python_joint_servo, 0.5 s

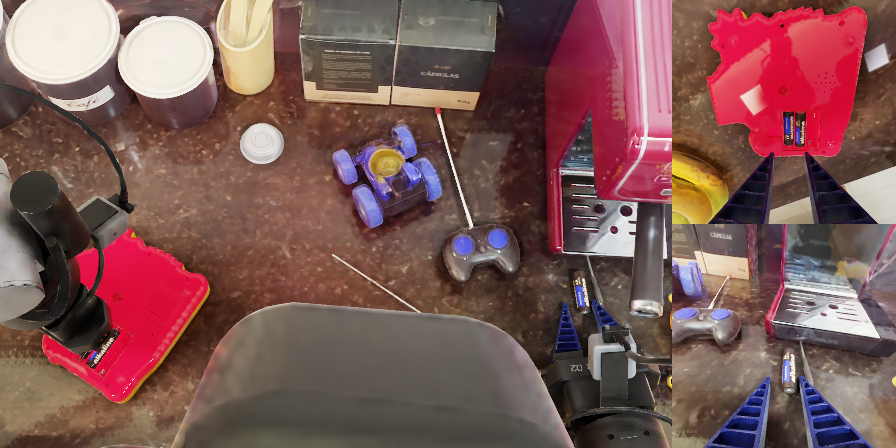R joints 37 -30 9 -123 17 5 -59, 312 -280 10, 93 12 -33, 17 -98 12, 31. L joints -52 92 -54 -137 84 78 55, 232 275 79, 0 0 -100, -47 -88 0, 32. Camera 61 -13 931, 34 2 -94, 7 -100 0
right.servo_j([0.637, -0.526, 0.157, -2.152, 0.291, 0.085, -1.026])
right.gripper.move(0.031)
left.servo_j([-0.909, 1.600, -0.942, -2.391, 1.461, 1.353, 0.959])
left.gripper.move(0.032)

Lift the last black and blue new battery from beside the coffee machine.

right.servo_j([0.630, -0.518, 0.158, -2.139, 0.295, 0.071, -1.028])
right.gripper.move(0.032)
